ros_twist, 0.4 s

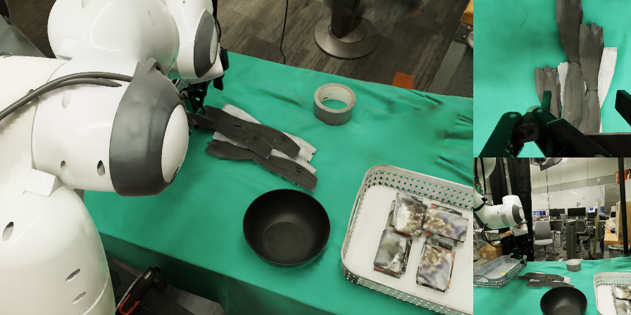R 553 229 132, 12 -2 -99, 99 9 12, 65. Camera 10 -227 961, 45 32 -83, 58 -82 0

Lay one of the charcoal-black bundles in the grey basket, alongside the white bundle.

twist: {linear: {x: 0.017, y: -0.009, z: -0.015}, angular: {x: -0.01, y: 0.06, z: 0.00}}
gripper: {position: 0.035}
